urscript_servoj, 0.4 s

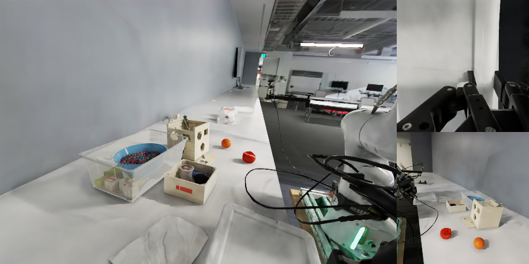R joints 8 -27 72 -159 -8 153 0, 187 363 41, 47 -6 -88, -88 5 -48, 28. Camera 347 609 362, 24 -93 -29, -96 -27 8
servoj([0.1372, -0.4769, 1.2503, -2.7762, -0.1309, 2.6633, -0.0080])
rq_move(174)

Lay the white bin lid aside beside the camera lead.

servoj([-0.0114, -0.4556, 1.4044, -2.7370, -0.1800, 2.7283, 0.0602])
rq_move(255)
